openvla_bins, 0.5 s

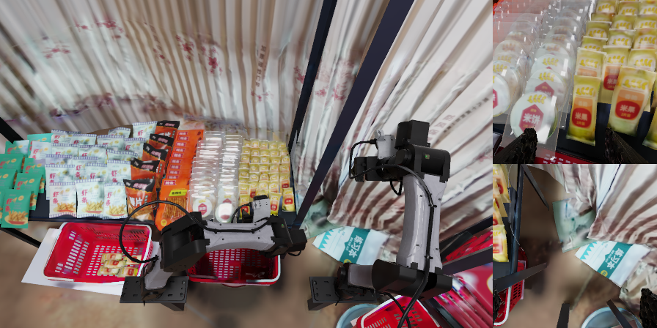R 365 22 796, -4 11 99, 100 1 3, 94. L 14 160 899, -30 -38 87, 95 -10 28, 47. Camera 1415, 2 -56 -83

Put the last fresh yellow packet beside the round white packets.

done
